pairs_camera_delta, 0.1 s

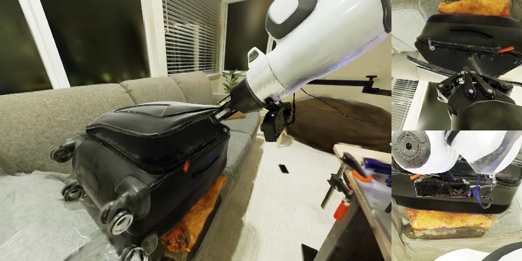R 46 -28 442, -53 36 77, -64 42 -64, 0. Camera 579, -2 -91 -42

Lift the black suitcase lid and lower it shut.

position x=+1 y=+37 z=+13 rotation rx=-2.1 ry=-0.1 rz=-2.2 grip=-1
